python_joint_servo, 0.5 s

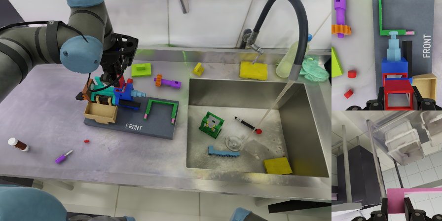R joints 67 -121 -126 -10 31 -93, -319 223 318, 21 83 -51, -92 35 19, 25. L joints -83 -91 -110 -67 90 103, 492 234 447, 1 -1 -100, -99 10 -1, 36. Camera 73 10 1020, 47 8 -88, 9 -100 -4
right.servo_j([1.170, -2.110, -2.204, -0.170, 0.533, -1.624])
right.gripper.move(0.025)
left.servo_j([-1.443, -1.585, -1.921, -1.175, 1.578, 1.798])
left.gripper.move(0.036)

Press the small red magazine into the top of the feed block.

right.gripper.move(0.000)
left.servo_j([-1.443, -1.602, -1.923, -1.166, 1.578, 1.807])
left.gripper.move(0.000)
